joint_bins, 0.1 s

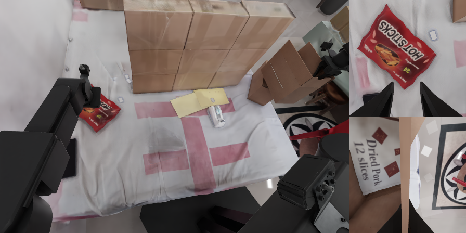R joints -51 113 57 -101 -106 -20 84, 306 -600 294, 0 1 -100, -49 -87 -1, 2. L joints 89 -34 -107 67 96 3 -56, 720 225 152, 28 -13 -95, -48 -87 -2, 38. Torso joints 220. Base. Camera 337 208 711, 27 -37 -89, -56 -81 17

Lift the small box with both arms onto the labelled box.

148 127 116 136 124 123 125 0 126 131 129 121 129 128 130 101 128 128 128 128
